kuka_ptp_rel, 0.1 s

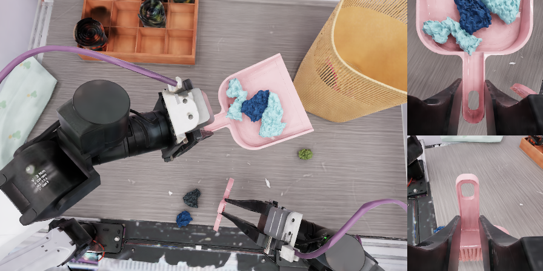R joints 51 30 19 7 -23 -2, 117 -51 217, 26 96 -6, 97 -26 1, 22. L joints -40 76 76 -26 25 10, 260 2 310, 35 -85 -39, -92 -39 2, 25. Camera 161 -1 751, 18 1 -98, 7 -100 0

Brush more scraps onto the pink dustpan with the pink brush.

R: GRIP(0.0)
L: PTP_REL {A1 -2.18, A2 1.49, A3 2.39, A4 0.96, A5 -3.76, A6 -1.62}
L: GRIP(0.0)
